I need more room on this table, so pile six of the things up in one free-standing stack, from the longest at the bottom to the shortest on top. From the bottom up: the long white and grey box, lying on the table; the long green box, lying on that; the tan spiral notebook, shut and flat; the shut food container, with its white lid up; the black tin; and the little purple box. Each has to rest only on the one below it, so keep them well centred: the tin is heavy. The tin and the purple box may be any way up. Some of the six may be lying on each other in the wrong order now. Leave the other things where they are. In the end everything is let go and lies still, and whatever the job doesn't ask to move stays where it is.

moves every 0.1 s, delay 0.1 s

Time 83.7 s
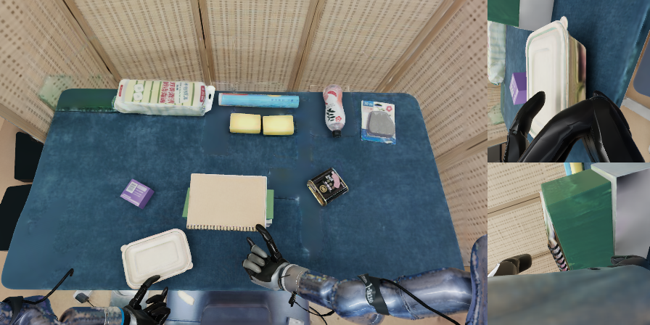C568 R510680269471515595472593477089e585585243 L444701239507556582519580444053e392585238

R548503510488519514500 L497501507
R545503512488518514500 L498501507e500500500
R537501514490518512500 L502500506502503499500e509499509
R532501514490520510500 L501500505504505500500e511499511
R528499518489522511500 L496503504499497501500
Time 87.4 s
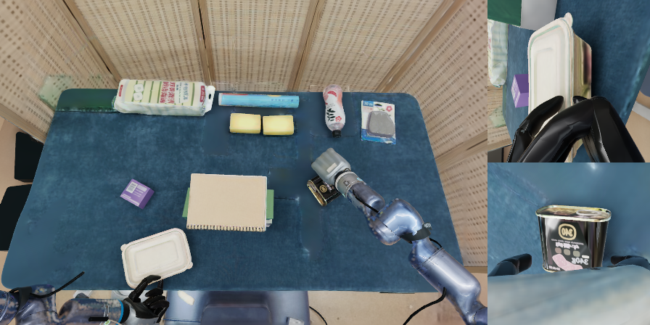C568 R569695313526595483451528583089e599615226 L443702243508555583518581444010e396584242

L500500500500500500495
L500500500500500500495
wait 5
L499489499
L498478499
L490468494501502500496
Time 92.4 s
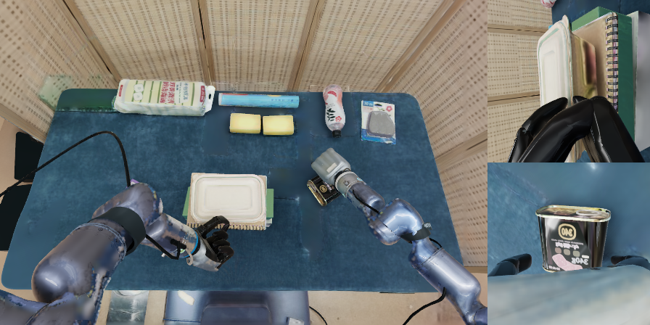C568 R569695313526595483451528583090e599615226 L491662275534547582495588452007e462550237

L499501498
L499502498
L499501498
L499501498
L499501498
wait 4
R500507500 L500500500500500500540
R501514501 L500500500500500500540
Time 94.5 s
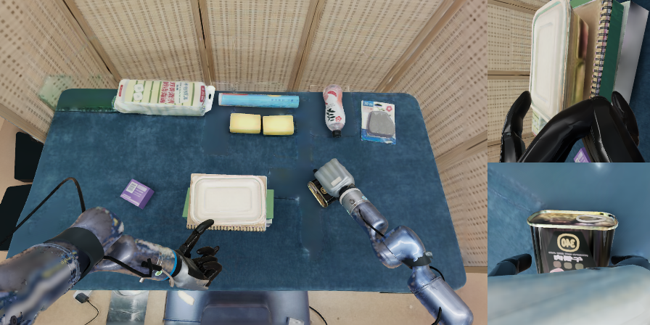C568 R571702309518598497449512585090e600626213 L481661267524550583511583446089e450547237

R501499498503500506500 L469495506494482491500
R501502499499500508500 L468497506494481491500
R502502500497500508500 L469498507494482491500
R501501500496500507500 L468499507493482491500
R502501501496500506500 L470499508494482492500
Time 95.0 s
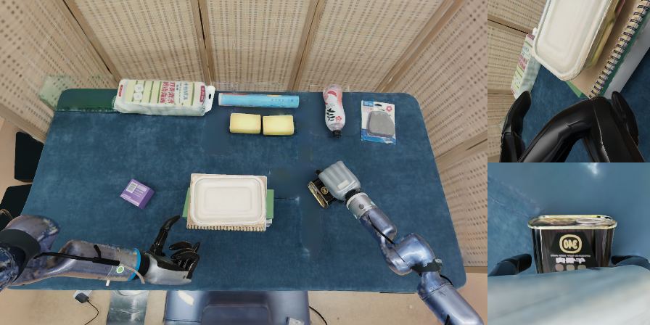C568 R571703309506600499449504586090e602625211 L467660269508557582538574445089e435549241

R502502501496500506500 L472500508495482492500
R502502500496500506500 L476501508497481492500
R502502500496500506500 L477503508497480493500
R502502500496500506500 L479503507497480493500
R502502500496499506500 L479503508497480493500e476508497
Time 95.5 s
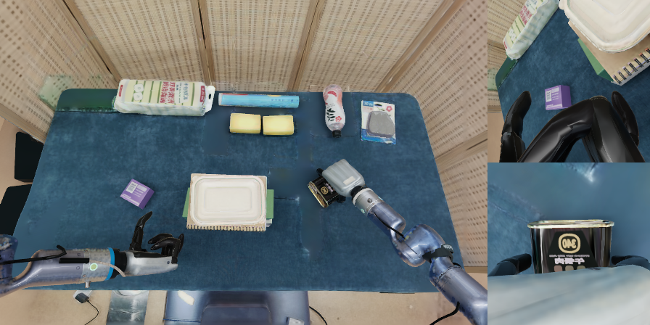C568 R571703309491599491450503587090e602613221 L452661273489564576567561458089e421554243

R502503499495499506500 L479504508497481493500e477509497
R502503499495499506500 L478505509498481493500
R502504499496499506500 L478506510497481493500
R502504499496499505500 L479508509497481493500
R502504499496499505500 L480509511497481493500
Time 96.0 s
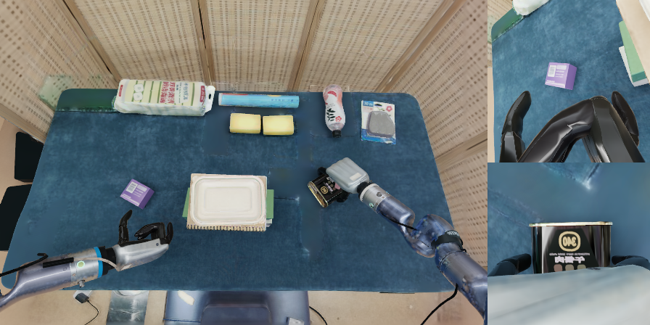C568 R571704309477596483450503587091e599609229 L442663277473571565585550481089e411559242

R501505498496499506500 L480511511497480493500
R501505498497499503500 L481513513498481493500
R501504498 L481517513497481493500
R501504497 L483517513496481493500
R501504497 L484516513496482493500
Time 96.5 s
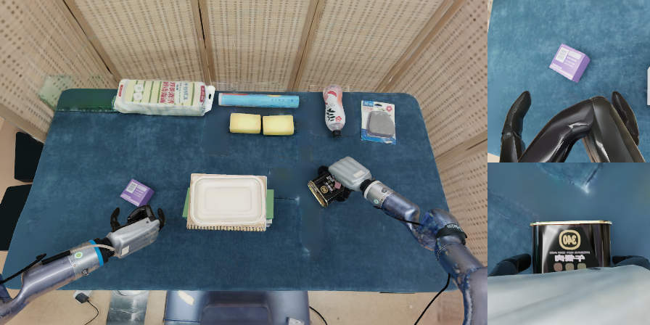C568 R572704310470593479450503586092e595611232 L432670284462578550592538510089e406568244

R501504497 L487515512496482492500
R501504496 L489514511496482492500
R501504496 L491513510495483492500
R501504497 L490513510495483491500
R501504497 L490514510495483492500
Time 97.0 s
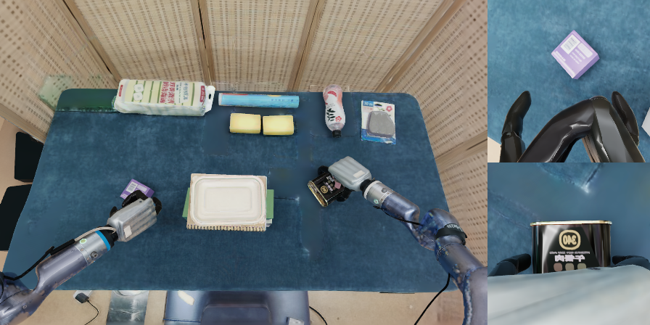C568 R572704310470593479450503586092e595611232 L426677289462587530589526537089e404575246

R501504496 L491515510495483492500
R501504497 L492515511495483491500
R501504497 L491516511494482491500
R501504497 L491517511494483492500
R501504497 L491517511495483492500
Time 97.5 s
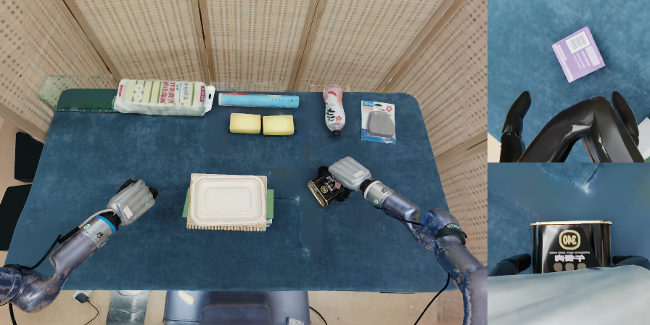C568 R572704310470593479450503586092e595611232 L421685295470595510577517561089e404580247

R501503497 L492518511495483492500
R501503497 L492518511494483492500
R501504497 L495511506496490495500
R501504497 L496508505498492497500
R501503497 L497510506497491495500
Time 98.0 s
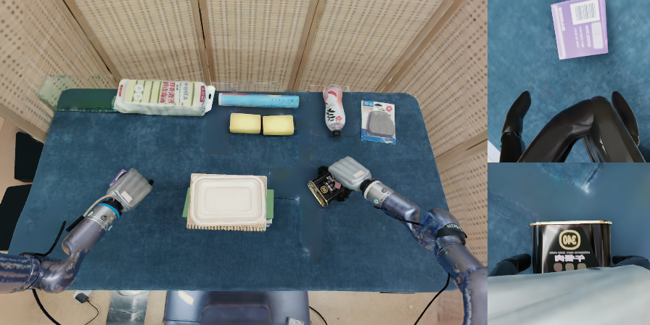C568 R572704310470593479450503586092e595611232 L418692300481598497562514577089e405584249

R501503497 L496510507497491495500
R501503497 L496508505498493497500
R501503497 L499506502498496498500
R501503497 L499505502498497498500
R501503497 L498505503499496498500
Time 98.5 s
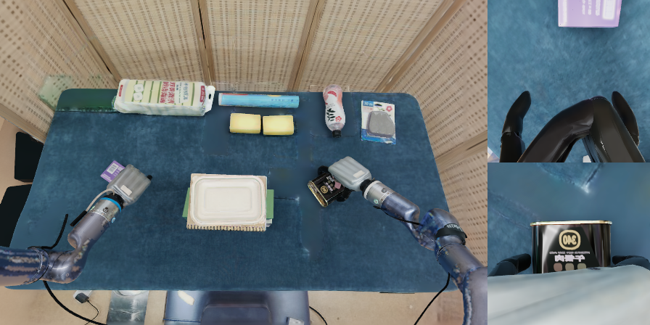C568 R572704310470593479450503586092e595611232 L416696302489599491552514584089e406587250

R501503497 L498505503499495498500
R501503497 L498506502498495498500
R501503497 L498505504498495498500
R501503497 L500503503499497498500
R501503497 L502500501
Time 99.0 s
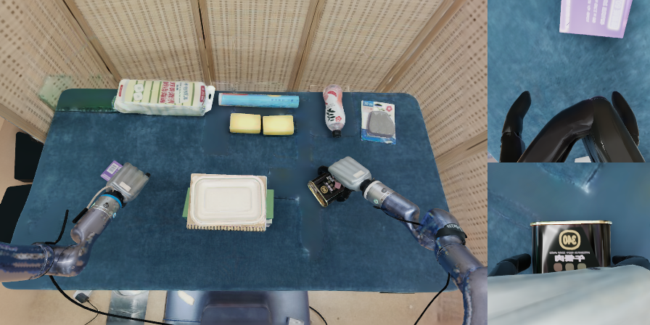C568 R572704310470593479450503586092e595611232 L415699304492599488546514587089e406588250

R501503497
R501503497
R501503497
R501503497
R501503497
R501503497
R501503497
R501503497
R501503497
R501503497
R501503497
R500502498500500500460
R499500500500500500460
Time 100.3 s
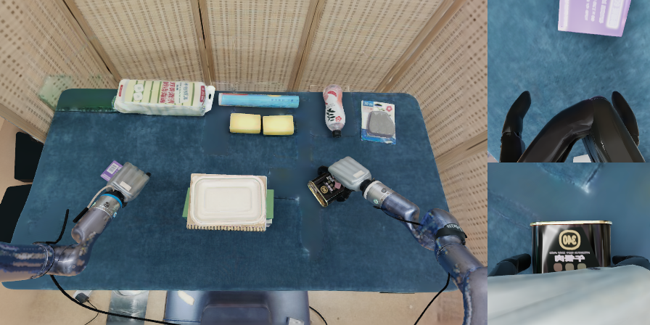C568 R571704310470593479449503586092e595611232 L415699304493599488546514588089e406589250

R500500500500500500460
R500501499500500500460
R500501499500500500460
hold
R499490500 L495490500500498501500
R499480500 L490480500500496501500
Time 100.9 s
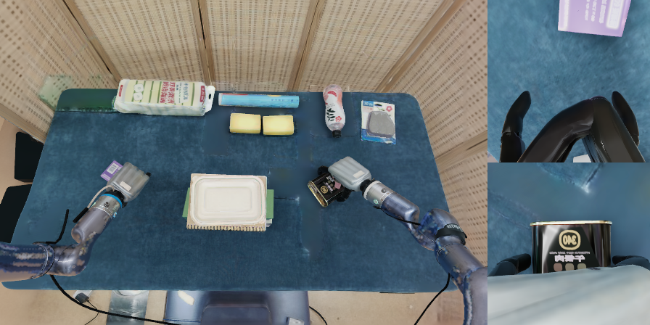C568 R571704310470593479449503586092e595611232 L415699304493599488546514588089e406589250

R493468503501502501490 L481469508496494499500
R487461506502503501490 L476463514491492497500
R474452505501504502490 L473470523490493497500
R469446505501505502490 L475483524490495497500
R464441506502505502490 L478503514496501500500
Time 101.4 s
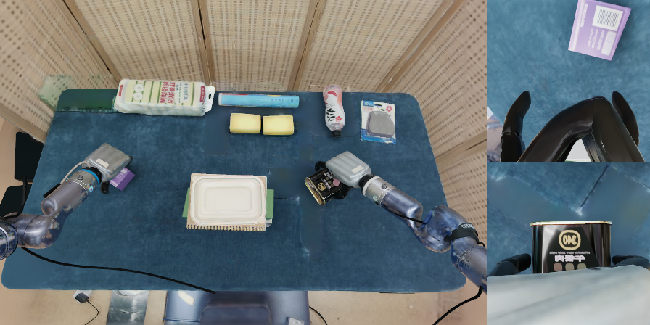C568 R564689309471593479452505588092e601597229 L406684311502597476535522591089e404574245

R463441504501506501490 L483515508503506503500
R460442501501506502490 L488530506506510503500
R459444500501506502490 L489535512509512503500
R458447498501507501490 L491534506507510503500
R456448497501507500490 L496529502505507502500
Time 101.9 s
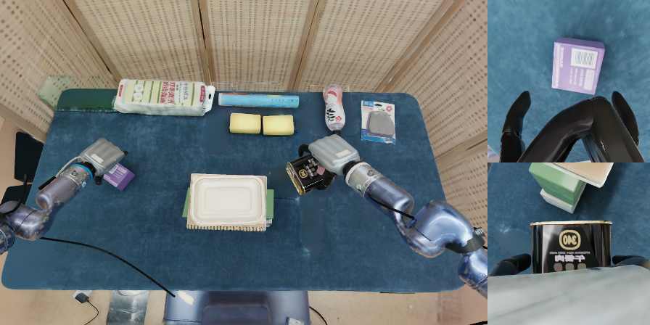C568 R544662308467593482462505593092e604592224 L398693319495599485546516587089e396588242

R451450495502506500490 L499515502503504501500
R449453493503506500490 L499507498
R445465487502506499490 L499502499
R443475483502507499490 L499502498
R442489477502511500490 L499502498
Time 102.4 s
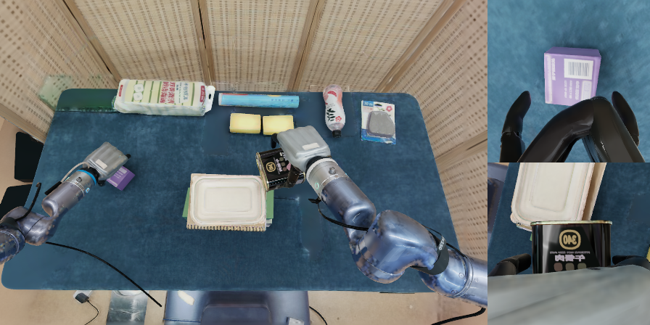C568 R520642303464593488478505597092e590590239 L397698320493599489550513585090e395596242

R443499475502514499490 L499502498
R449507474501512498490 L499501499
R454509477501511499490
R468510483501509499490
R476508487501505499490
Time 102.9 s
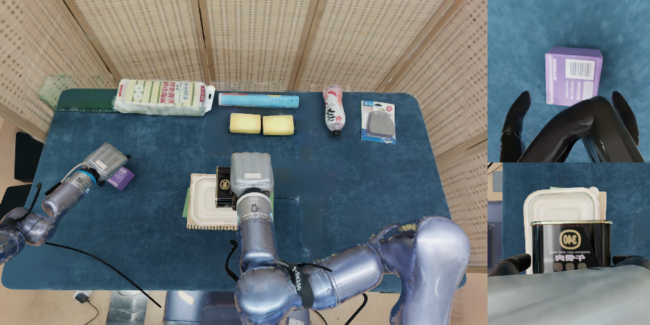C568 R495645291463593497501504600092e554592255 L397698319493599489550513585090e395596242

R488502495
R495499499e494495500
R499497502
R499497501
R498497501
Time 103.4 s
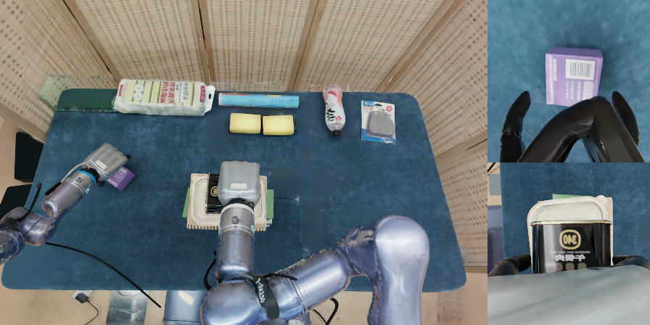C568 R491647289464593499505503600092e545593255 L397698319493599489550514585090e395596242

R498497501
R498497501
R498498500
hold
hold
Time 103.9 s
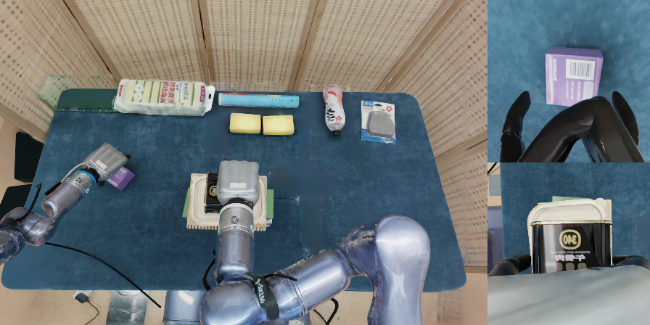C568 R491646289463593499505503600092e545593255 L397699319493599489550514585090e395596242

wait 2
R501504500 L499507500499501500500
R501507500 L499513501499503500500
R502509499 L499514501500504501500
R501506499 L500509500500503501500
R501505500 L501507499
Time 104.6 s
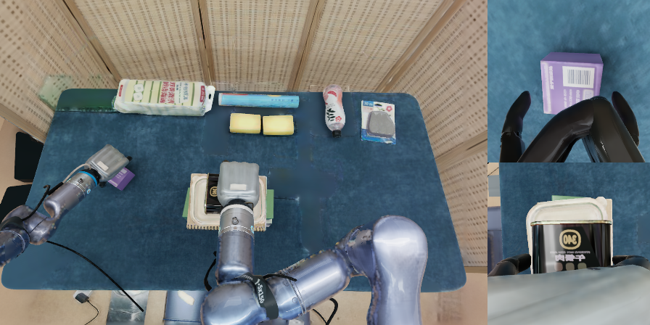C568 R491648289463593499505503600092e545594255 L396703320492599488553514584090e396600242

R501504500e501494500 L501506500
R501505500e501492500 L501507500
R501503500 L500506500
R500503499 L501507500
R500503500 L501507500
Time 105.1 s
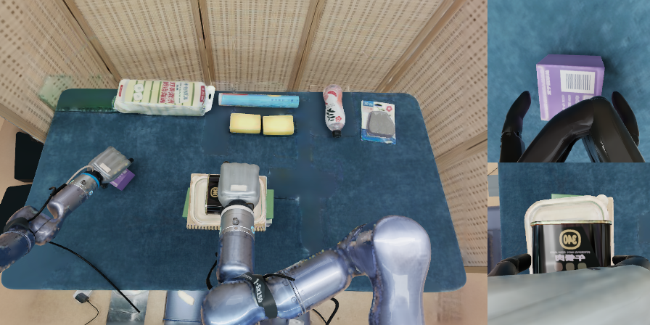C568 R491650289463593499505503600092e545592255 L396706320492599488553514583090e397603243

R500503500 L501504500
R500502500
hold
hold
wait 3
R500501499500500500514 L500500500500500500460
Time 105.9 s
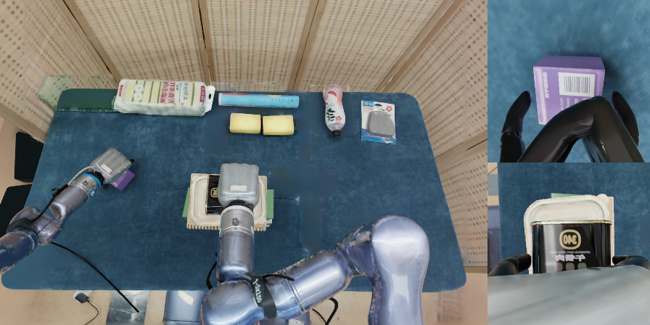C568 R491650289463593499505503600092e545593255 L396707320492599488553514583090e398605243

R500501499500500500510 L500500500500500500460
R500500499500500500507 L500500500500500500460
R501500500 L500500500500500500460
L500500500500500500460
L500500500500500500460
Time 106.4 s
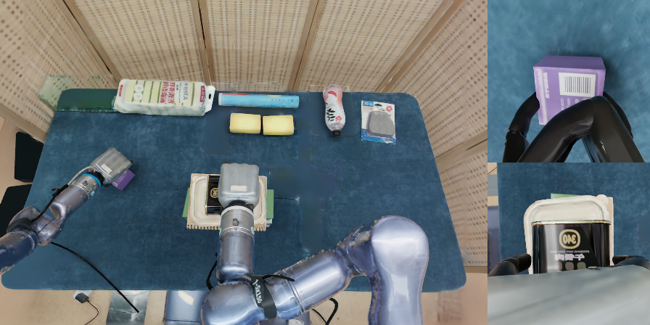C568 R491650289463593499505502600092e545593255 L396707320492599488553514583061e398605243

R500495499
R500489499
R499480500
R500476500
R504477501 L501489499
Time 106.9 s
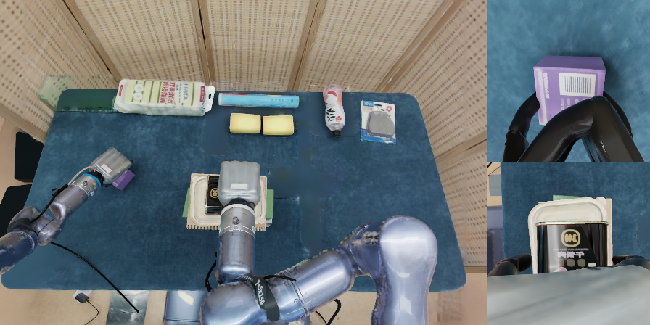C568 R491645289463593499505503600092e546590255 L396707320492599488553514583061e397604243

R508480502 L502479499
R524490505e526488499 L511469501
R538499508e542493498 L521466498
R554506511 L534462493
R560509512 L539458491
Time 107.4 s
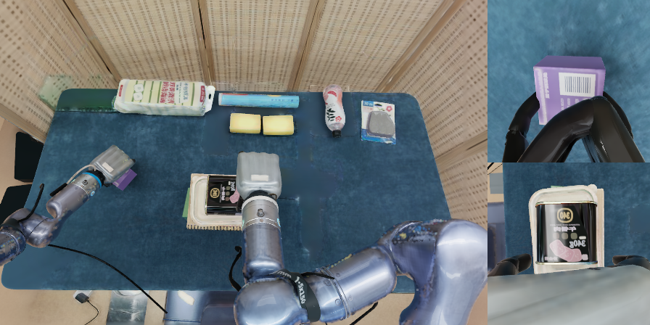C568 R503639291463593499504503600092e558585253 L403696317490599488555516582061e396592242

R564511514 L543456491501498497490
R563513514e569518468 L542455491501498498490
R564514513e565521459 L541455491
R563515513 L542454491
R558513512 L541452491
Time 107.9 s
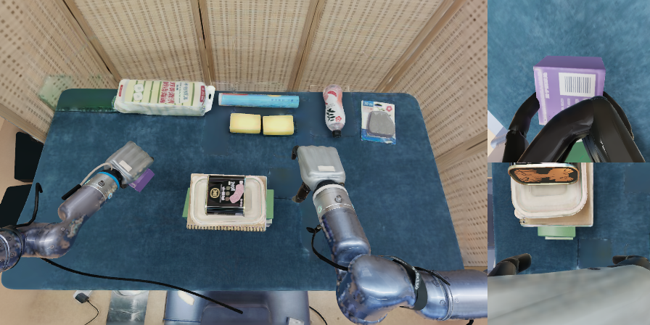C568 R534646297464593499504503600092e591591239 L426675310492599487554515583061e405569243

R552511511 L541452491
R538507508 L541452491
R528505506e514508476 L540452490
R513501503e507508488 L542452489
R504501501 L543453488
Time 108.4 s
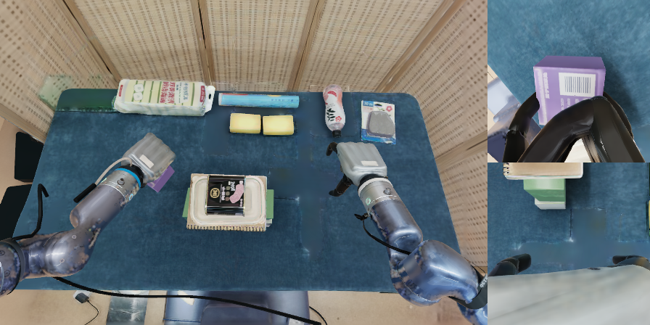C568 R555650302464593499504503600092e606593222 L446652304492599488553515583061e422548236

L548459485
L552464483
L557476481
L560486481
L554499481
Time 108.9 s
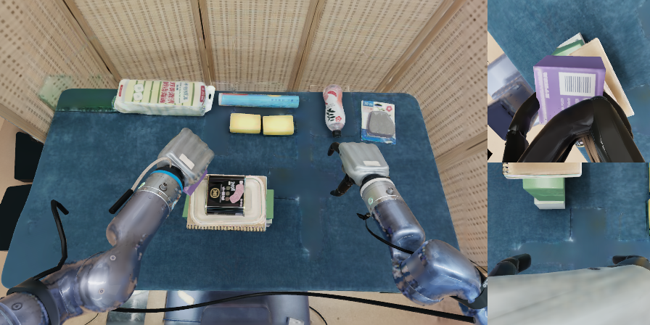C568 R555651302463593499505503600092e606594221 L468635297492599488553514584061e440535223

L547506483
L532510488
L524509492
L511504496
L505501498
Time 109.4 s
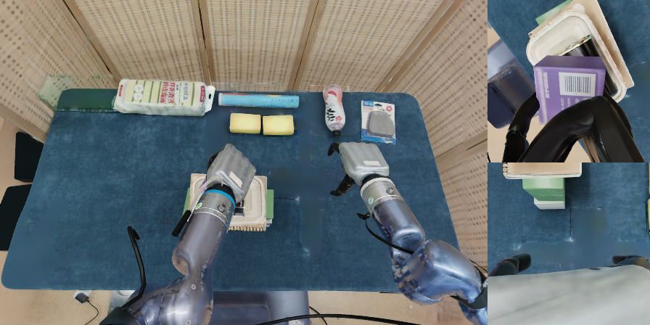C568 R555651302463593499505503600092e606594221 L489638290492599488553514583061e460537217

hold
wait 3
L502502500
L503505500
L502507500
L500507500
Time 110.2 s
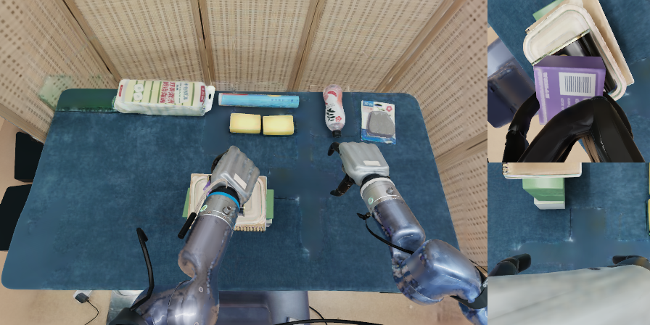C568 R555651302463593499505503600092e606594221 L490639289493599488553514583061e462538217

L500507500
L499506500
L499503500
hold
hold
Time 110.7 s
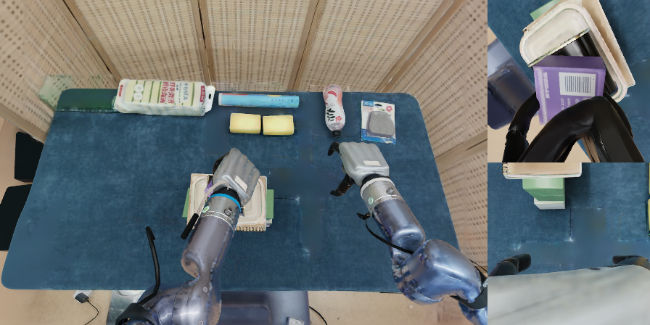C568 R555651302463593499505503600092e606594221 L491641289493599488553514583060e463539219

hold
L499501500500500501540
L499501500500500500540
L499500500500500500527
L499500500500500500508
hold
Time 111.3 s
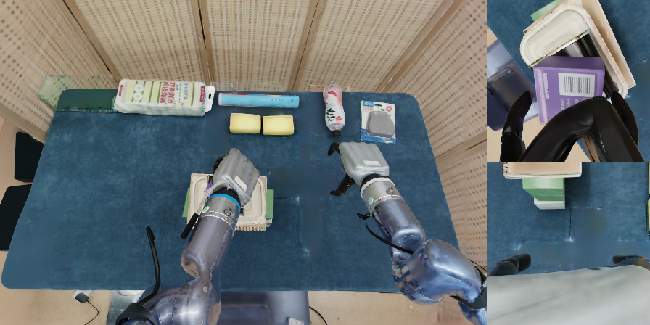C568 R555651302463593499505503600092e606594221 L490641290492599488553514583088e463539219

hold
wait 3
L500490500
L499480500
L492475509502499499500
L482477515503498498500
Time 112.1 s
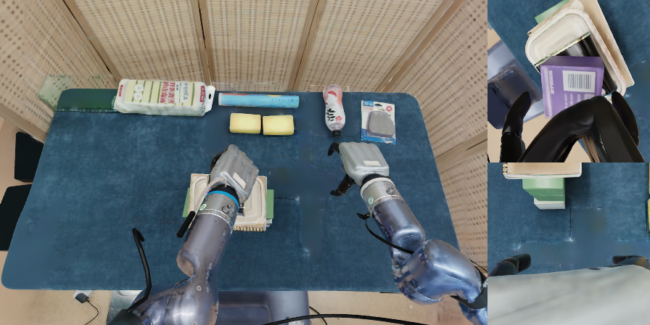C568 R555651302463593499505503600092e606594221 L489636290492599489553514583089e460537217

L466492521503498498500
L455507523
L455517520499501502500
L463519515498501502500
L474518508497501501500
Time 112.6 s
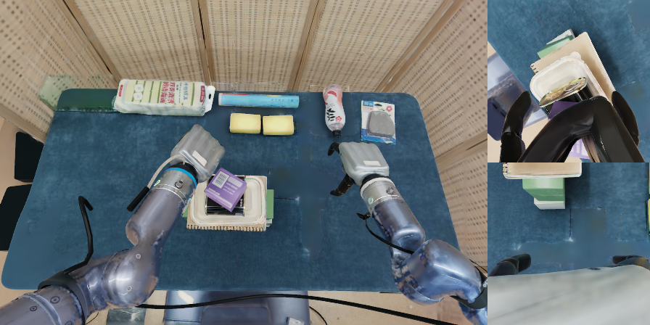C568 R555651302463593499505503600092e606594221 L472637300493599491553512584089e445537225

L481514505
L491507503
L497502501
hold
hold
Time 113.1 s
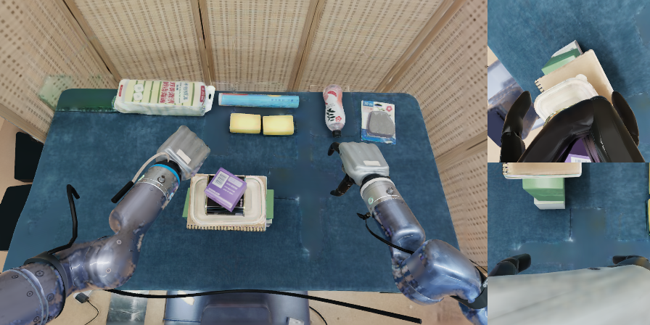C568 R555651302463593499505503600092e606594221 L465641302492599488553514584089e439539230

hold
hold
hold
hold
hold
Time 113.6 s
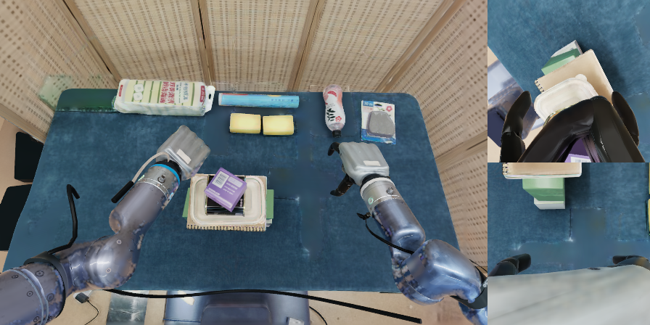C568 R555651302463593499505503600092e606594221 L465641302492599489553514584089e439539230

hold
hold
hold
hold
hold
